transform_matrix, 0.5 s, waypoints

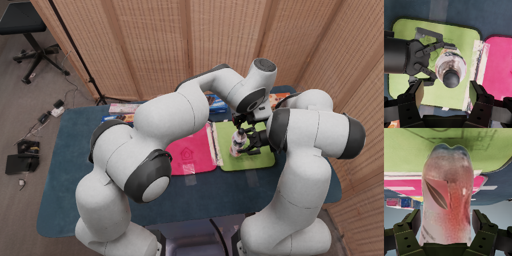R 428 -201 92, -4 91 -42, -100 -4 0, 62. L 427 -204 271, -1 0 -100, -23 97 0, 56. Camera -92 11 1101, 52 1 -85, -1 -100 -2
right matrix: 0.015 -0.999 -0.036 0.428 -0.417 -0.039 0.908 -0.201 -0.909 0.002 -0.417 0.092; gripper: 0.062
left matrix: -0.973 -0.232 -0.010 0.427 -0.232 0.973 -0.003 -0.204 0.010 0.000 -1.000 0.271; gripper: 0.056

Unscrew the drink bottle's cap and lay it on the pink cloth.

right matrix: 0.015 -0.999 -0.036 0.427 -0.417 -0.039 0.908 -0.201 -0.909 0.002 -0.417 0.094; gripper: 0.022
left matrix: -0.973 -0.232 -0.007 0.426 -0.232 0.973 -0.001 -0.201 0.007 0.000 -1.000 0.273
